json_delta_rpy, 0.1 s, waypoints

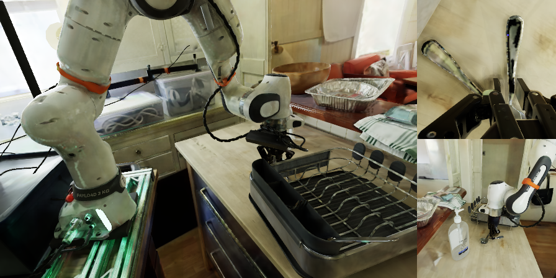R 553 134 21, 0 0 -100, -70 71 0, 25. Camera 284 -546 509, 5 90 -43, 99 -11 -11

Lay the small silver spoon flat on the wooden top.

{"arm": {"position": {"x": 0.3, "y": -0.4, "z": 1.0}, "rotation": {"roll": 0.1, "pitch": 0.0, "yaw": 0.1}, "grip": 0.27}}
